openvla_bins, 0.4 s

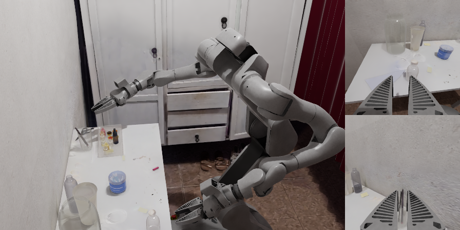R -387 -24 1985, -76 51 -40, -63 -44 64, 23. L 25 386 1491, -83 45 32, 1 -56 83, 41. Base. Camera 1299, 0 -83 -56

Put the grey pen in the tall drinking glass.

146 116 132 129 129 126 52 128 128 128 128 128 128 90 128 128 128
